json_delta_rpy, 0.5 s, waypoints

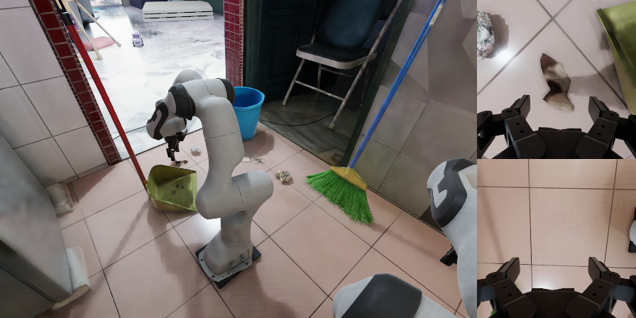R 337 -251 322, 3 -1 -100, -100 -2 -3, 85. L 58 871 72, 0 0 -100, -69 -73 1, 73. Camera -304 -142 917, 48 59 -65, 78 -63 0

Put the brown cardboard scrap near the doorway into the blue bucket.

{"left": {"position": {"x": 0.2, "y": 4.8, "z": -57.9}, "rotation": {"roll": 0.4, "pitch": 0.1, "yaw": -7.7}}}
